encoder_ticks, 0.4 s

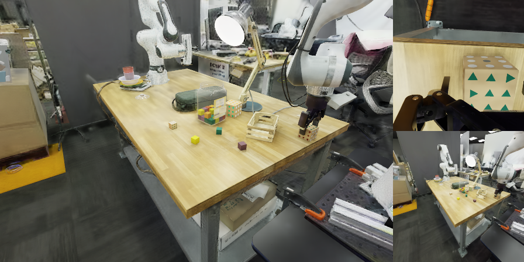R joints -23 30 -8 -143 29 171 -59, 357 -265 32, 0 0 -100, 3 100 0, 88. Camera 17 560 470, 71 -51 -49, -59 -80 -3
1786,2385,1959,424,2380,3997,1382,88

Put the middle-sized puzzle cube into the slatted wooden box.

1786,2384,1960,424,2383,3998,1380,84
